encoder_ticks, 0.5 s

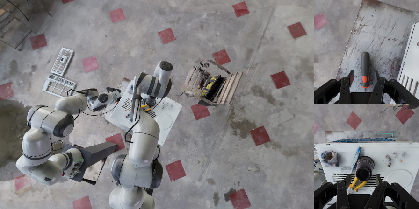R joints 4 30 1 -79 8 96 12, 633 -190 432, -25 11 -96, -18 -98 -7, 65. L joints -8 51 0 -116 37 174 -52, 563 158 58, 17 2 -99, 11 -99 0, 54. Camera 427 -285 1432, 15 5 -99, 31 -95 0
2093,2394,2060,1144,2138,3137,2186,65,1956,2623,2045,725,2465,4033,1455,54

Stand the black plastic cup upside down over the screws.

2095,2399,2061,1131,2139,3149,2187,66,1948,2650,2054,744,2464,4045,1451,54
